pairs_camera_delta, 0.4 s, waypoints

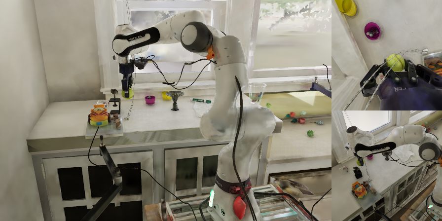R -195 -86 1457, 0 92 39, -9 39 -92, 60. Camera 523, 0 -93 -36

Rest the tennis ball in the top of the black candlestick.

position x=+2 y=-10 z=-15 rotation rx=-1.7 ry=-0.7 rz=-0.5 grip=-40
